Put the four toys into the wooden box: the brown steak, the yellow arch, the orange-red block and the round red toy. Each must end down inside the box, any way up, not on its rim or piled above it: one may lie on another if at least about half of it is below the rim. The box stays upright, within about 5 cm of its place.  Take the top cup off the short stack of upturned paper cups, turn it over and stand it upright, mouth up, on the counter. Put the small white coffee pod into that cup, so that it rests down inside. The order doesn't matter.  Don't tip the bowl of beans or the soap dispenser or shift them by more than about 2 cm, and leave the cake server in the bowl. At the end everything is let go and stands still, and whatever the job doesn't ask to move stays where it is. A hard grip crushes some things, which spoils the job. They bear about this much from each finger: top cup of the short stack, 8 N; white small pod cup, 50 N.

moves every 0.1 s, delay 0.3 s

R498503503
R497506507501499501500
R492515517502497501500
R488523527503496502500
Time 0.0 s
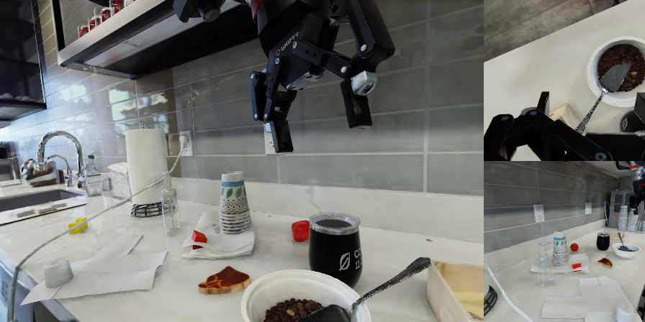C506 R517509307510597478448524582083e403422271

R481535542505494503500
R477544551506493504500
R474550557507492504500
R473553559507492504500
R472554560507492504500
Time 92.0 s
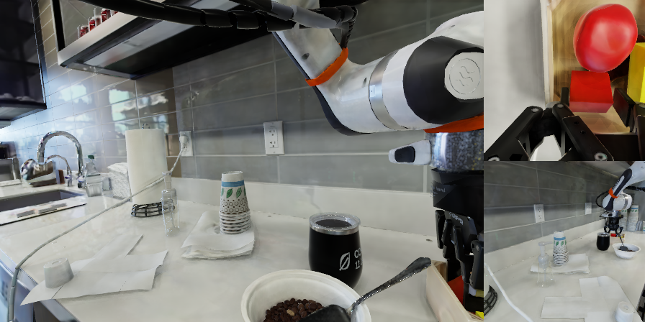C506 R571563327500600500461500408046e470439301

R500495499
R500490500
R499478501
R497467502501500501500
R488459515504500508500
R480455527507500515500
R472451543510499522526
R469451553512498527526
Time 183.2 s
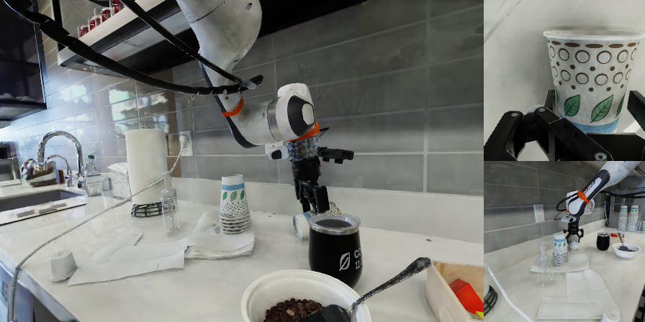C506 R543563403512599501515499401072e467445320

hold
hold
hold
hold
hold
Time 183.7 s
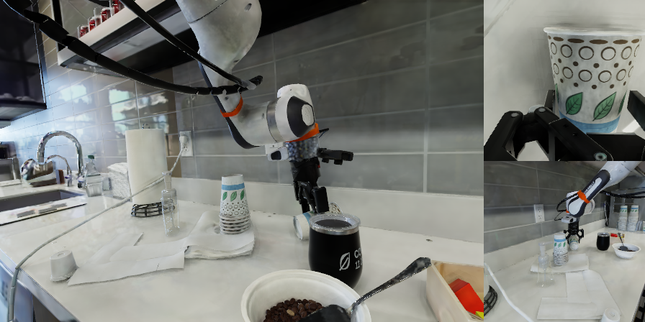C506 R543563402512599501516499401072e467445320

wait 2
R501502501
R502503502
R502505502
R503506502
R503508502
R504510503
R504511503
R505512504
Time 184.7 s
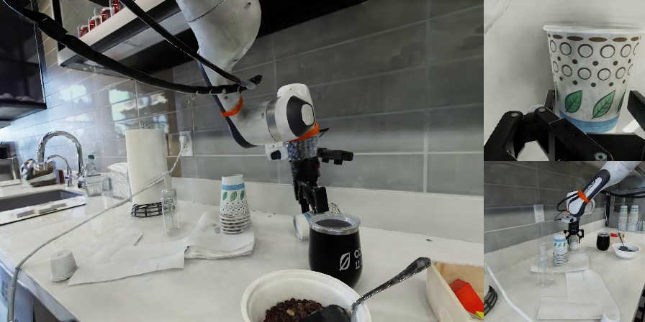C506 R542563402511599501516499401072e467444320

R506513504
R506513504
R506512504
R506510505
R506509505
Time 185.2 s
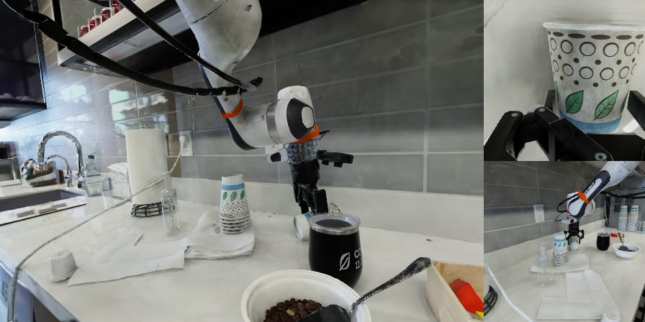C506 R542565401511599501516499401072e468445320

R506507505
R506507505
R506506505
R506506505
R506506504
R505505504
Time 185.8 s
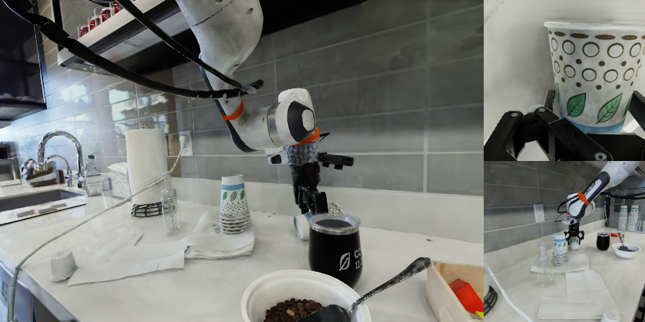C506 R542566401510599501516499401072e468446320

R505502504
R504500503
R503499502
hold
hold
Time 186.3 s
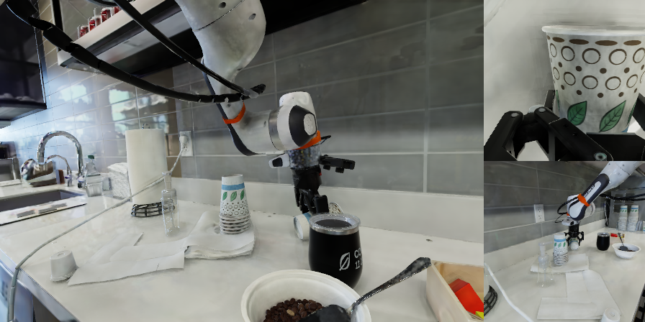C506 R543568402511599502516500401072e469447321

hold
hold
hold
hold
hold
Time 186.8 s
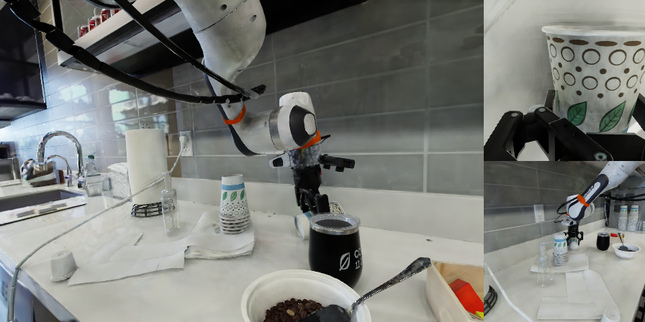C506 R544568403512599502516500401072e469447321

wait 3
R498499499500501500505
R498499499500500500505
R501500499500500498500
R504500500501499496500
R507500501501499494500
R510500502502499492500
R511501503503499491500
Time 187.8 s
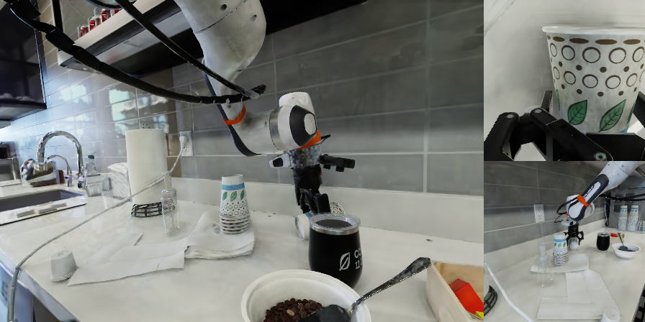C506 R544568403512599501516499401078e469447321

R510502503503498491500
R508502502504498492500
R507502502503498493500
R506502501503499494500
R505501501503499494500
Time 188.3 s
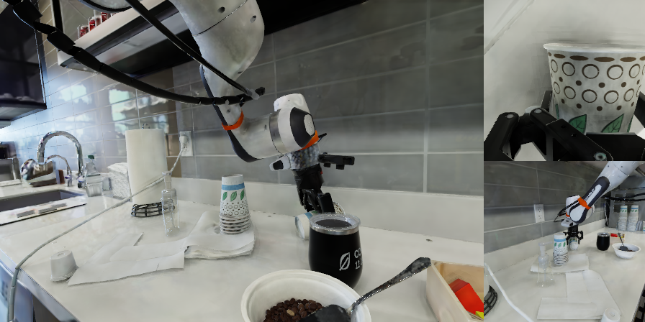C506 R548568403521598502517498401078e468447322

R504501501503499495500
R503501501503499496500
R501501501503499497500
R500501501503499498500
R499501500
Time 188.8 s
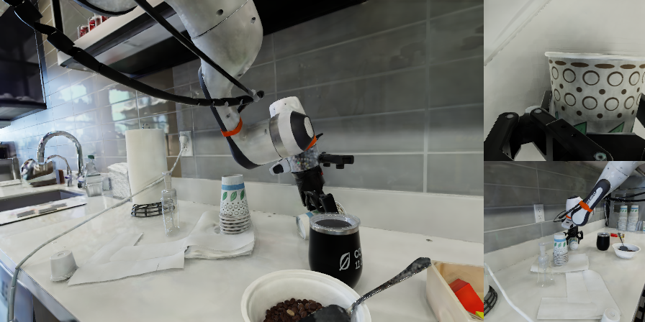C506 R551568404528596503518498402078e468447323

R498501500
R498501500
R498501500
R497501499
R497501499
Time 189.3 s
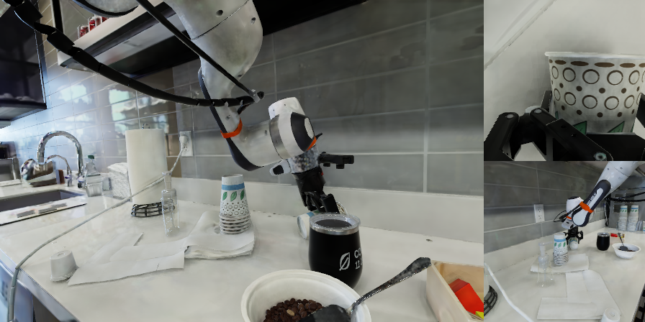C506 R552568404530595504518498402078e468447324

R498499499
R499497499
R500496499
R500496499
R500498499
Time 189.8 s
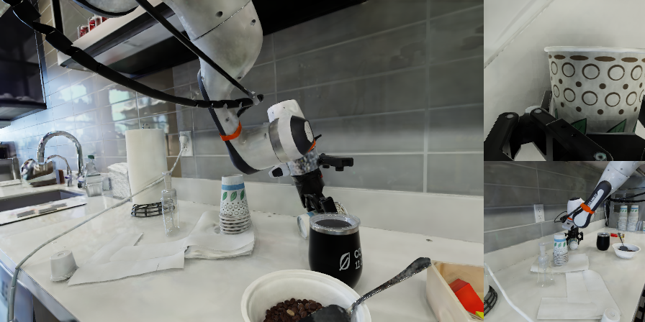C506 R551569404530595506519500402078e468447323

hold
hold
hold
hold
hold
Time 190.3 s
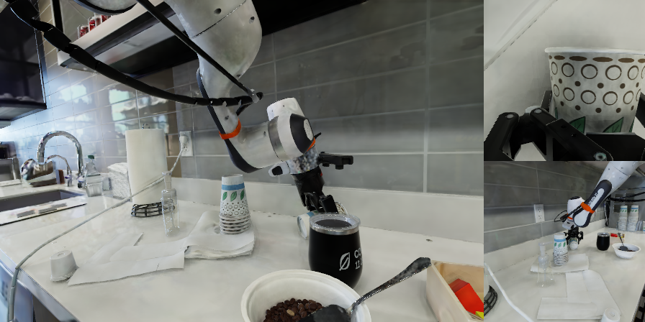C506 R551568404530595506519500402078e467447323

hold
R501498500500500499500
R502496500500500497500
R502494501500500495500
R502493501501500494500
R500493502502499494500
R500493501502499494500
R500493500502499494500
R500493500502499494500
R500493500502498494500
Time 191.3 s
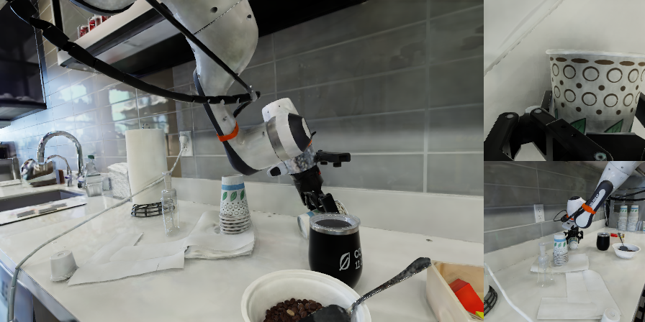C506 R552567404536593506519499402078e465446324

R499494501502498494500
R499494500502498494500
R499494501502499494500
R499494501502499495500
R499495501502499495500
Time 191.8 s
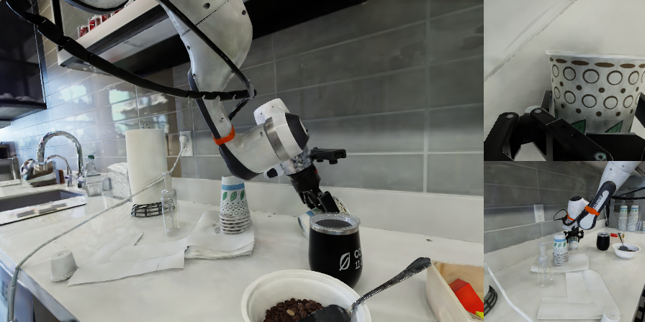C506 R553565404542590508520499402078e463444324

R499496501501499497500
R499497500
R499498501
R500498501
hold
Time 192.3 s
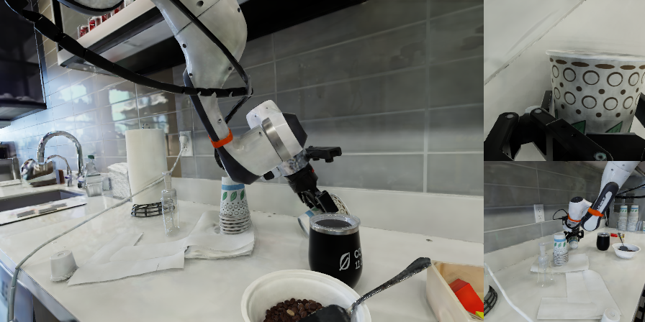C506 R553563404548587510521499402078e461443326

hold
hold
hold
hold
R500500500501500499500
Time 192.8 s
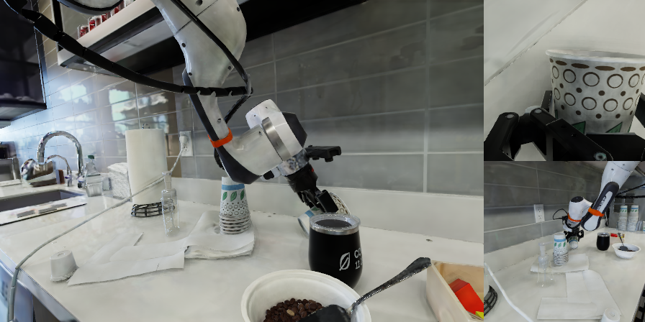C506 R553563404548587511522500402078e460443325

R501499500501499498500
R501498500502499495500
R502497500502498492500
R502495501503498490500
R501494501503498489500
R502494502503498489500
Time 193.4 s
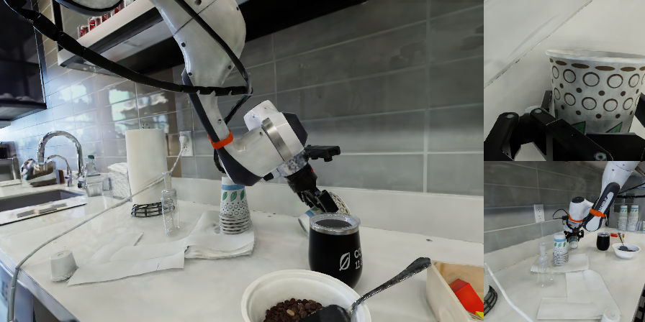C506 R553562404551585512523500403078e459443326

R502495502503498489500
R503496503503498490500
R505498504503498491500
R506499505502498491500
R508500507502497491500
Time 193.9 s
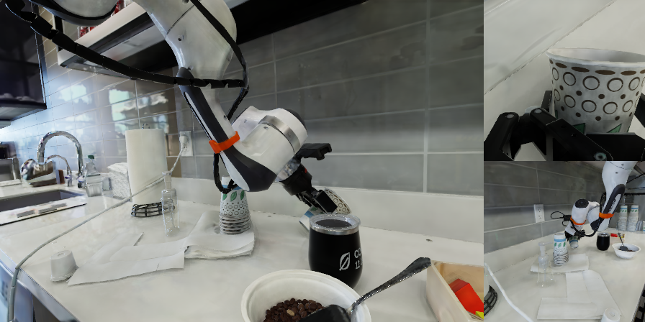C506 R553559404562576518526501403078e454442330

R509499509503497490500
R511498512503497489500
R512496513503497488500
R514494513504497486500
R513491513505496483500
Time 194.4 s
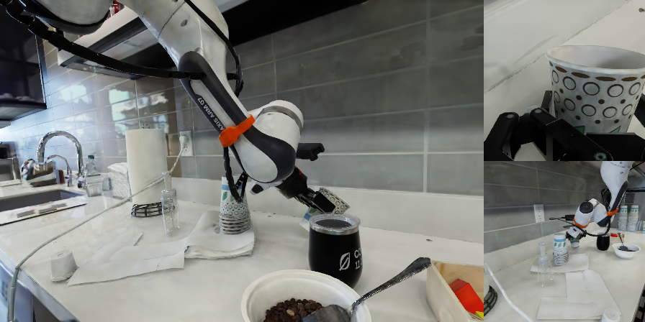C506 R552558402569569522529502404078e449442333

R512488515506495481500
R507484513507495480500
R502482508508496480500
R493481500507497481500
R485480493507497482500
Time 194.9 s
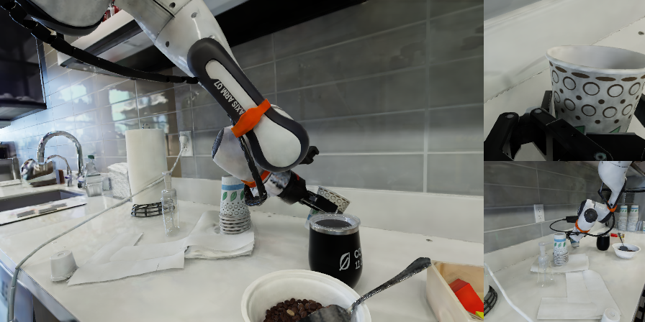C506 R554556403578556528534500406078e447442334

R478481489506498485500
R473482488506499488500
R472484487505500490500
R472484487504500491500
R473485487503500492500
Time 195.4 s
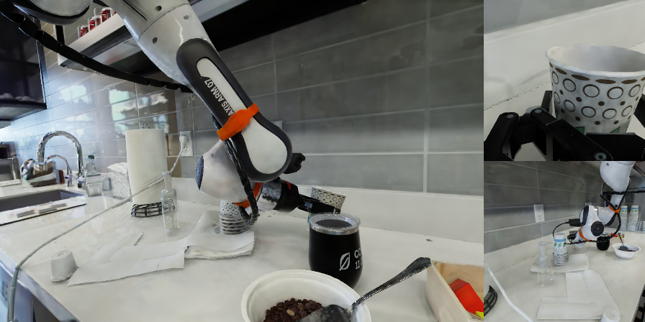C506 R552553400586537534537500407078e444439332

R473486486503501492500
R474487487503501493500
R474488487503501494500
R474488487503502494500
R474488487502502495500
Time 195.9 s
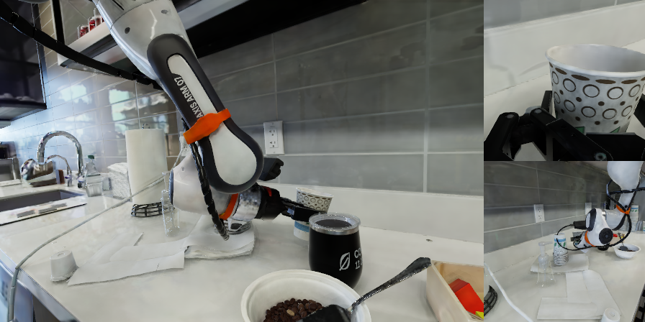C506 R541552394589530535537500407078e439435328

R474489487502503495500
R474490488502503496500
R477492489501503496500
R480494491501503496500
R487496494501503496500
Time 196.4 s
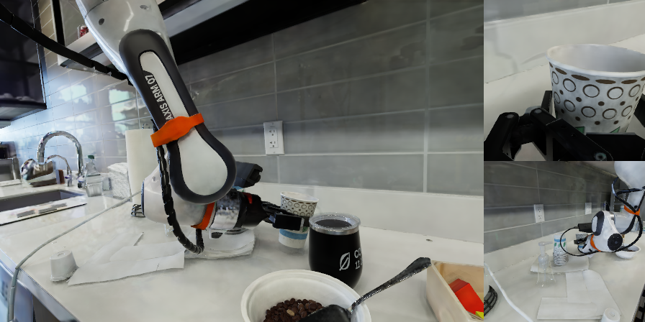C506 R531553388589528536537500407078e436431324

R492498497501503496500
R497497500501503496500
R501496502501503496500
R503494503501503496500
R504494504501503496500
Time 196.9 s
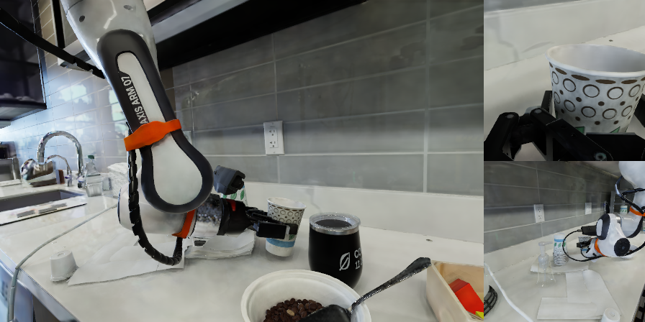C506 R524555384589528535536500407078e434430322

R504494504501503496500
R504494504501503496500
R504494504501502496500
R504496504501502497500
R504498503
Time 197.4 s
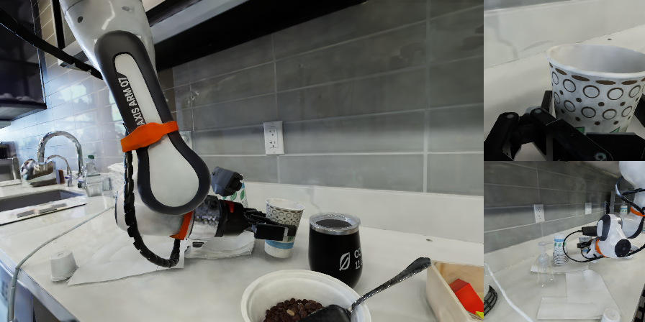C506 R523555383590527534536501407078e434430322

R504500502
R504501502
R504501502
R503501502
R502500501
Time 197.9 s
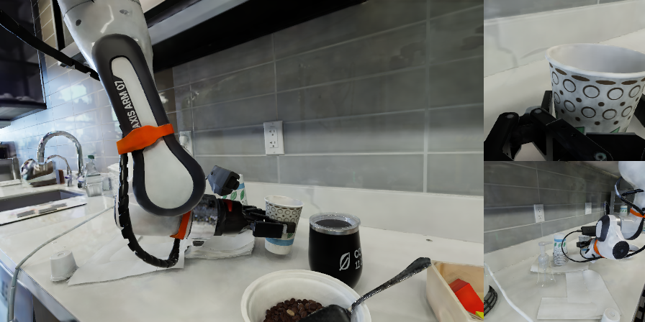C506 R523553384591524533534501406078e434430323

R501500500
hold
hold
hold
hold
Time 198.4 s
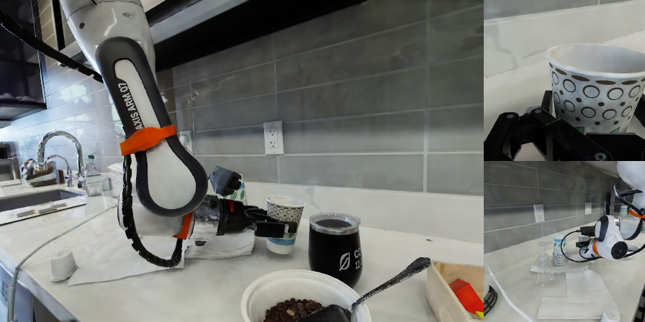C506 R524554385591524533534501406078e434431323

R499502500
R499503500
R498505499
R497507499
R496508498
R495509498
R496508498
R496507498
R497505498
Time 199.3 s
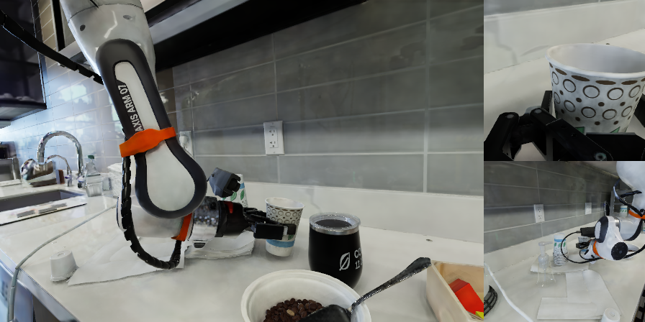C506 R523555385591524533534500406078e434431324

R498503498
R499501498
hold
hold
hold
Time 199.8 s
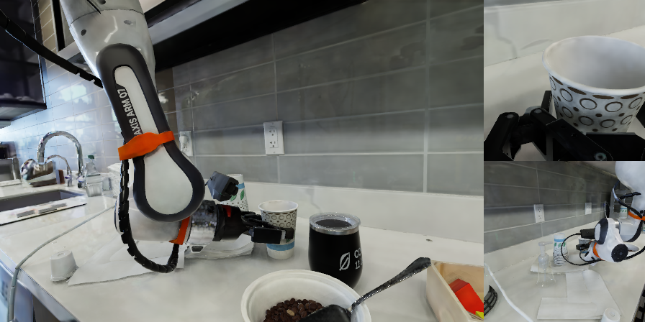C506 R522557384591525533534499406078e434432325

hold
hold
hold
hold
hold
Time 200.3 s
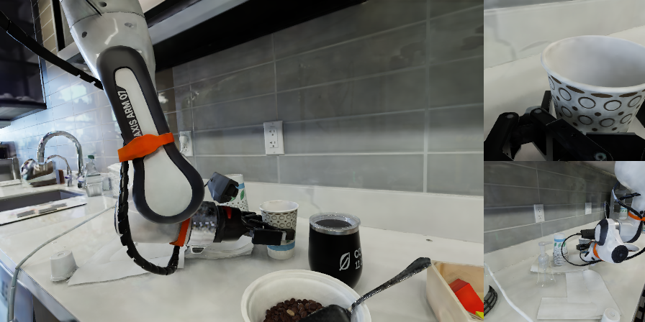C506 R522557384591524532533501406078e434432326

hold
R499499501
R499499501500499500506
R500499501500499500506
hold
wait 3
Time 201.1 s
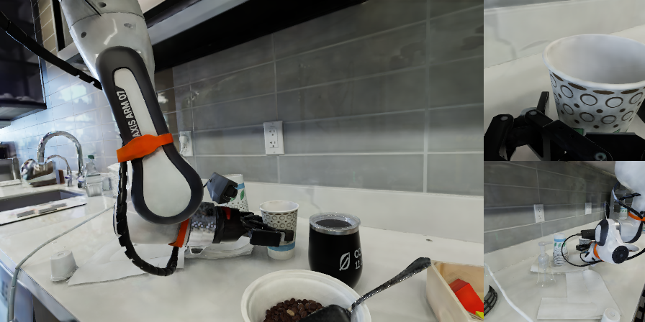C506 R522557384591524533533501406084e434432326

hold
hold
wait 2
R497498498
R492497497
R481494493
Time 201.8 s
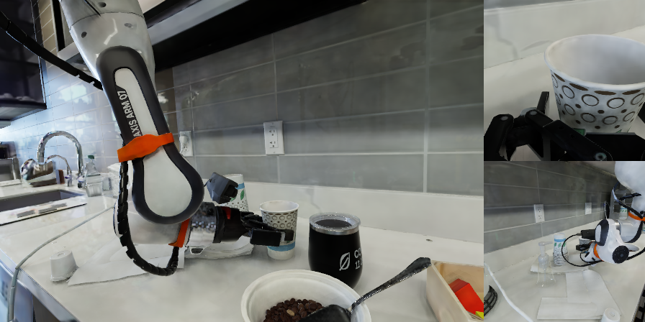C506 R522557384591524533534501406084e434432326

R471491490
R456486485
R444482480
R433477481500502501500
R427472483499502502500
